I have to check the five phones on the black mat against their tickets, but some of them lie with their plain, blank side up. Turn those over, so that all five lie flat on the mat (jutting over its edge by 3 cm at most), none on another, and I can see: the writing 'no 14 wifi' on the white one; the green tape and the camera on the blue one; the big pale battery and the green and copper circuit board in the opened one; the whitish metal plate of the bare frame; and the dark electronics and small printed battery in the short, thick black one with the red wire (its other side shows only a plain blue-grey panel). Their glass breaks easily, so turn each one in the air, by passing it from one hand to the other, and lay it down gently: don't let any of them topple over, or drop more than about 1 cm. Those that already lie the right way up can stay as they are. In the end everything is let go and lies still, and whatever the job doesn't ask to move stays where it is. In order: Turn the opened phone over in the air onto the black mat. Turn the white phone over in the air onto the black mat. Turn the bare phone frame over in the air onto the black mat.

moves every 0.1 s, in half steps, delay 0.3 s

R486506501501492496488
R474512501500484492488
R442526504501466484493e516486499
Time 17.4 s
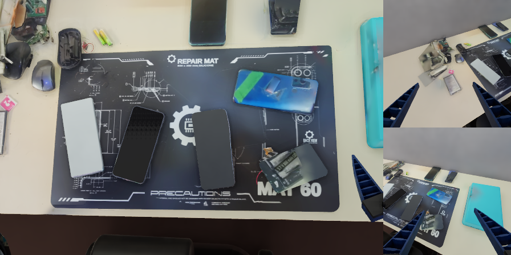C577 R553650272471558576594502534101e535620168 L350650281534559573590501457101e360625180

R418534509501452475500e525482501
R395546505498442470500
R385550507501434465500
R377550509501430465500
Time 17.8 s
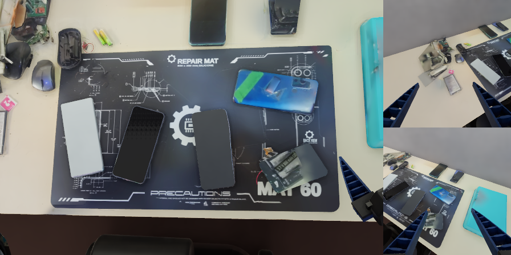C577 R542654273462562569583491554089e537620169 L350650281534559573590501457101e360625180

R380550510501430467500e560490553
R378546511503428467500e567488570
R380550504501428465500
R377548507503430465500
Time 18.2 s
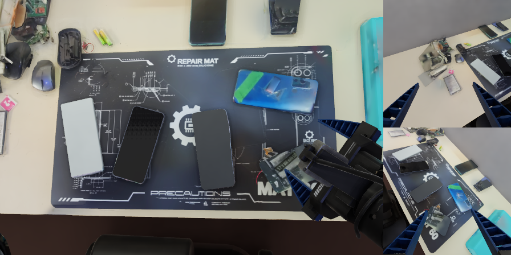C577 R519665274452573548544473586089e544620177 L350650281534559573590501457101e360625180

R378546511503430465500
R376544511503428465500e516518670
R380544514503428465500e491516684
R386546513503426463500
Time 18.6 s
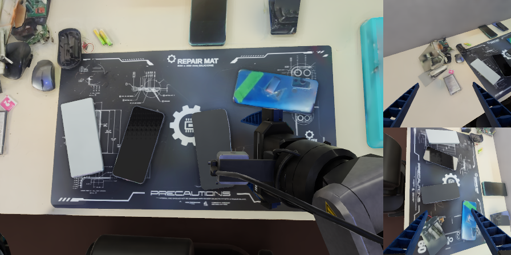C577 R496677275455586524490468594089e552622199 L350650281534559573590501457101e360625180

R380544514503428465500
R377542515503430467500
R383546516505428464500
R399542517505434466500
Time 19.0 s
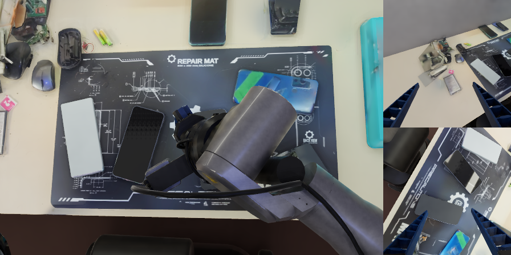C577 R473687277472596506438477575089e543626233 L350650281534559573590501457101e360625180

R409536517504442469500e364458601
R439524512504460479500e397464564
R461514510505476487500
R487508505502490491500
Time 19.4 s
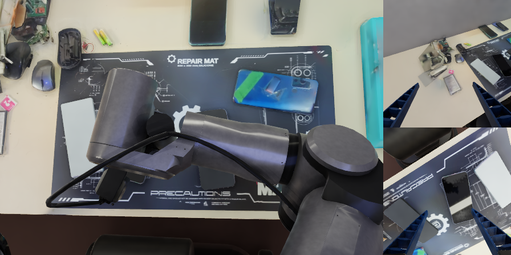C577 R451697279494600498408495538089e521623259 L350650281534559573590501457101e360625180

R494502501e487490509
Re500490508
R503502504
R503502504
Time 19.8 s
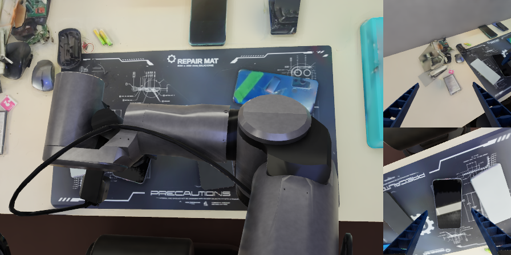C577 R446698279500600500404500528089e509619266 L350650281534559573590501457101e360625180

hold
hold
hold
R502508500
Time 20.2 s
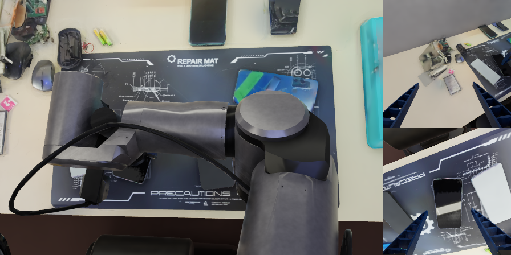C577 R446698280500600500404500528089e509618266 L350650281534559573590501457101e360625180

R502514500
R504528499e498488509
R502540500e494486511
R507542505
R502540502500502500500
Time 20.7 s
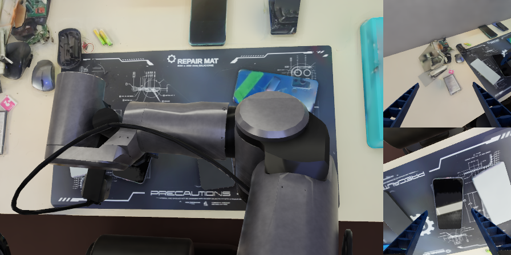C577 R446701279499600499404499528089e509618266 L350650281534559573590501457101e360625180

R499532496
R501524496e490488510
R499514496e489480517
R501504506
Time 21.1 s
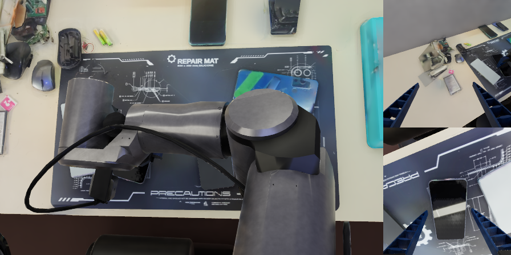C577 R447709281500600500404500529089e508617267 L350650281534559573590501457101e360625180

hold
hold
hold
hold
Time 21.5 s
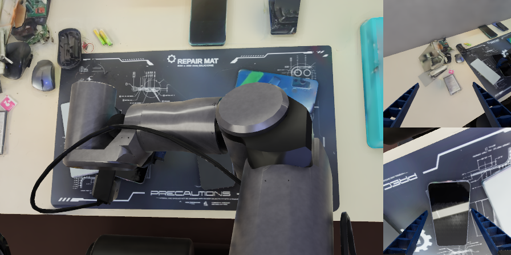C577 R447711280500600500404500529089e507616268 L350650281534559573590501457101e360625180

R500500498500500500460 L500500500500500500487
R500500498500500500460 L500500500500500500487
R500500498500500500460 L500500500500500500493
R500500500500500500460
R500500500500500500460
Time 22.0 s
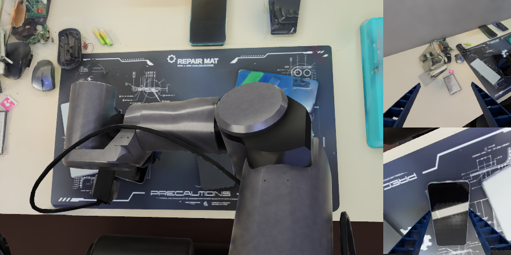C577 R447711280500600500404500529074e507616268 L350650281534559573590501457089e360625180

R500500500500500500460
R500494500
R500486500
R500466502 L515502501506506501500e496480480
